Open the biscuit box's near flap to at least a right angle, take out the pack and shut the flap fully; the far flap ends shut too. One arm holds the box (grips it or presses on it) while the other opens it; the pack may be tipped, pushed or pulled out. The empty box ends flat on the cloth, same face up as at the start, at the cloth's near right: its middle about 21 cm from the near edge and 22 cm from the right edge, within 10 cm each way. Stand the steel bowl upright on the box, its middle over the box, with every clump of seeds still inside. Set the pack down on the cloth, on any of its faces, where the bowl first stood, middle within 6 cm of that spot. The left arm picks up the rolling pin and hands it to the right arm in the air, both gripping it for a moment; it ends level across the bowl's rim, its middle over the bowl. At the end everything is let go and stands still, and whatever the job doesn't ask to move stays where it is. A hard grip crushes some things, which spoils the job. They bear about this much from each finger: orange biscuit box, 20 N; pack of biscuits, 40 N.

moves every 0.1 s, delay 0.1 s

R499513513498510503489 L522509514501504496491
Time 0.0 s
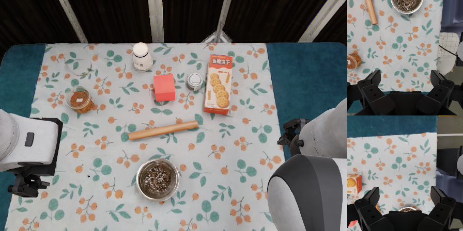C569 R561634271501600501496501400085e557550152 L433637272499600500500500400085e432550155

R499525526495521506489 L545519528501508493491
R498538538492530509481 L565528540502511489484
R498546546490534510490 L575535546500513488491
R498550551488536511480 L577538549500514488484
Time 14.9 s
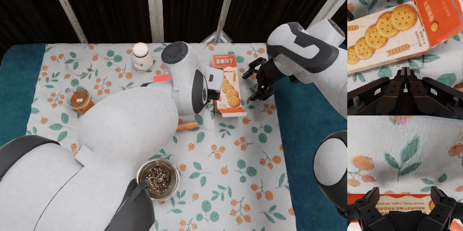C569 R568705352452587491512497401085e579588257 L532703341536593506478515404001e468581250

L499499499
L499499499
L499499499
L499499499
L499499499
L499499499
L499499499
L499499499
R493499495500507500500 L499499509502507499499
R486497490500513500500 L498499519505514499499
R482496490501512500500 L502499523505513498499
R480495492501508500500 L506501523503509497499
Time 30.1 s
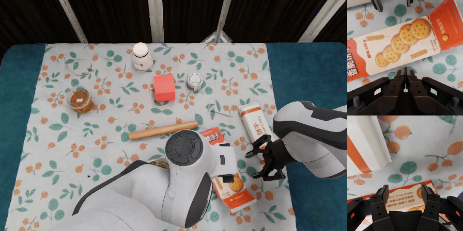C569 R563698280451585484512488401051e570551221 L528689274525597500503499400001e458550214

R494473484495518501479 L536505517495496501499
R494473482494520501485 L533514518495496501499
R494471480494522501473 L524522514495497501499
R495469478494524501482 L517525511496498501499
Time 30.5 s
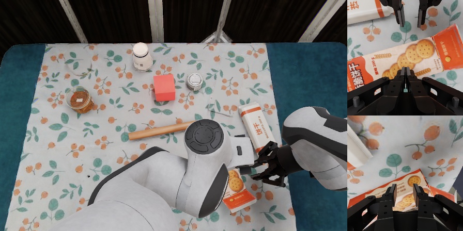C569 R563692275449585487496482402029e567547213 L536686277526596499506497400001e460551215

R492471478495522501475 L510525507496498501499
R489474478495520501481 L508521505497498501499
R482482480497513501489 L507519504497498501499
R477489481499508501500 L506519503
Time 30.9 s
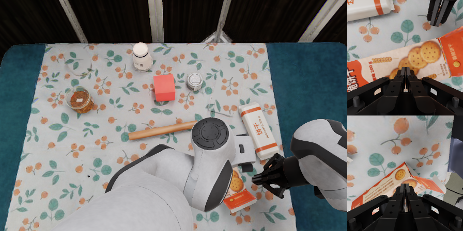C569 R562686268447584492475475406002e562544202 L538692278525597496506495400001e465555220

R475496482500505501500 L506521500498499501499
R474501482500504501500 L505525498497499502499
R483506482499505500499 L505525498497499502499
R493510483498508499499 L505525498497499502499
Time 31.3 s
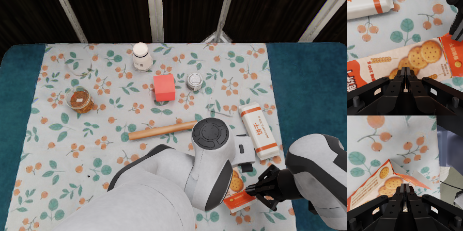C569 R556685260445583493469472409001e558542194 L538694278524597496506494400001e465555220

R500512486495512498499 L505525498497499502499
R503513488492516498499 L505525498497499502499
R504514493490520498499 L505525498497499502499
R504516497488523498499 L505525498497499502499
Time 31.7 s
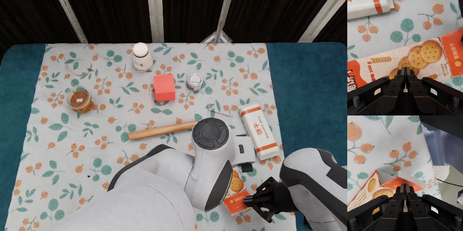C569 R555689253446584493458466416001e557542193 L538694278524597496506494400001e465555220

R503519501487524499499 L505525498497499502499
R502522504486524499499 L505525498497499502499
R501524508486524499499 L505525498497499502499
R499525510485524499499 L505525498497499502499
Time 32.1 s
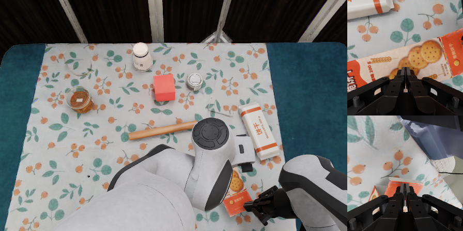C569 R556693250446584495439457433001e558543195 L538694278524597496506494400001e465555220

R497525516486521500499 L505525498497499502499
R495524521488518500499 L505525498497499502499
R495519523492513500499 L505525498497499502499
R493517526495508500499 L505525498497499502499
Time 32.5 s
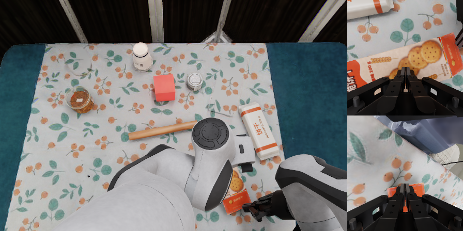C569 R556699250446584495427451453001e561544202 L538694278524597496506494400001e465555220

R492514526498504501499 L505525498497499502499
R492513526 L505525498497499502499
R492511524499502501499 L505525498497499502499
R493510524 L505525498497499502499
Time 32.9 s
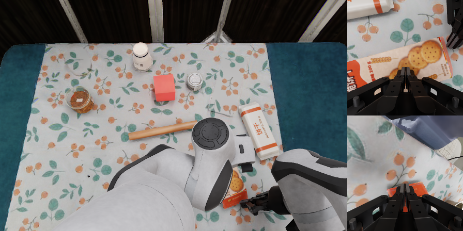C569 R555702252446584494425449458001e564545208 L538694278524597496506494400001e465555220

R493509524 L505525498497499502499
R492509526 L505525498497499502499
R492509527 L505525498497499502499
R492508525 L505525498497499502499
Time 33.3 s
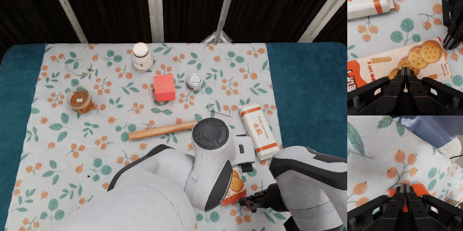C569 R554703254446584494425448459001e565546210 L538694278524597496506494400001e465555220

R493507523 L505525498497499502499
R494506521 L505525498497499502499
R495506518 L505525498497499502499
R495505516 L505525498497499502499
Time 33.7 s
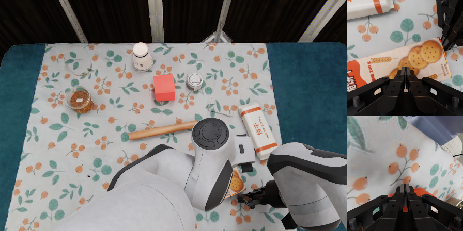C569 R554703256446584494425449459001e565546212 L538694278524597496506494400001e465555220

R496505513 L505525498497499502499
R497504510 L505525498497499502499
R497502510 L505525498497499502499
R497500510 L504525498497499502499
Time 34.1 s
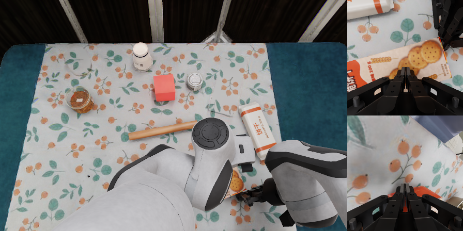C569 R553705258446584494424448460001e566547215 L538694278524597496506494400001e465555220

R498498510 L505525498497499502499
R498497510 L505525498497499502499
R498497510 L505525498497499502499
R498497510 L505525498497499502499
R507493499 L503506498497499502499
R516489489 L502488499497499502499
R517465489 L496473500496498502499
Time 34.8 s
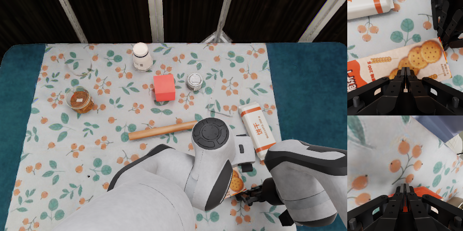C569 R553705258446584493425448460001e566548216 L538694278524597496506494400001e465555220

R517441488 L491458501496497501499
R515432501501500496514 L466463503491491501514
R515432513500500491509 L442474504486485501508
R517455532498501483526 L421488504481481502515
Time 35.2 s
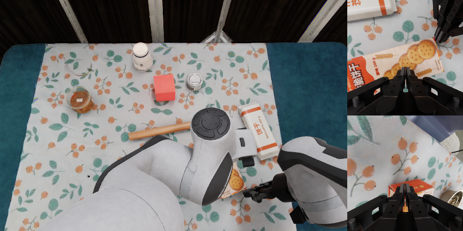C569 R557697260445583494425448460003e564545207 L537686279523597494508492401003e462552217

R520477549496501477518 L411498503479478501506
R522496564494501474535 L412501502478478500515
R524509573493502473527 L416501500479478499508
R525516575493502475535 L425499500480480498513
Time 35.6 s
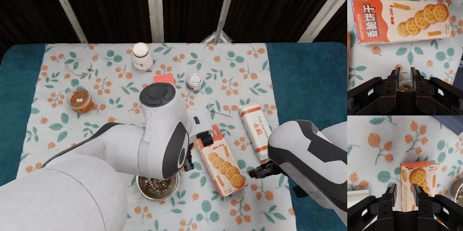C569 R563685277467594493413467463033e559544202 L508685283522596480532474409022e452549217

R526520574493503476527 L432498500482482497507
R527520566493503479530 L446502500484484497509
R527517559494503481522 L456506500486486496500
R527513547494502484521 L470511500488488496500
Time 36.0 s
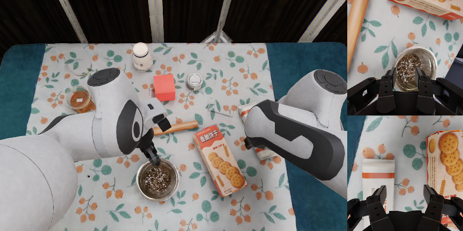C569 R567688297488599489407485465062e564548216 L487686284524592470547461421033e446548219

R527509537494502485512 L479516500490490496500
R525504524495502488507 L489516501492493497500
R524500515495501490500 L496514502494496496500
R522497505496501493500 L502508503495498496500
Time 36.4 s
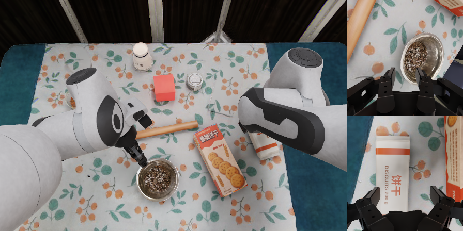C569 R569693312500599487405496468084e567554229 L476690284528589464557455431036e444550222

R522495498496500494500 L505503505497499496500
R521494494497500495500 L506500507498499496500
R520494492497500495500 L506499507498499496500
R520494491497500495500 L506499507498499496500
